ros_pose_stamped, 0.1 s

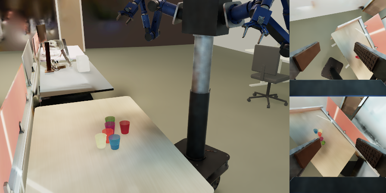R 324 -512 762, 76 2 -65, 32 -88 35, 75. L 286 482 712, 57 -2 -82, 47 -81 34, 75. Base. Head 0 48. Camera 1647 1033 893, -67 -66 -34, -70 71 0
right_pose: {position: {x: 0.3240, y: -0.5116, z: 0.7615}, orientation: {x: 0.879, y: 0.227, z: 0.408, w: 0.095}}
right_gripper: {position: 0.0754}
left_pose: {position: {x: 0.2864, y: 0.4818, z: 0.7117}, orientation: {x: 0.910, y: 0.288, z: 0.283, w: 0.099}}
left_gripper: {position: 0.0754}
base: {forward: 0.0000, left: 0.0000, turn_left: 0.000}
head: {pan: 0.000, tilt: 0.846}

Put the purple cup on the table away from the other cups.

right_pose: {position: {x: 0.3240, y: -0.5117, z: 0.7614}, orientation: {x: 0.879, y: 0.227, z: 0.408, w: 0.095}}
left_pose: {position: {x: 0.2865, y: 0.4817, z: 0.7118}, orientation: {x: 0.909, y: 0.289, z: 0.283, w: 0.100}}
base: {forward: 0.0100, left: 0.0001, turn_left: 0.018}
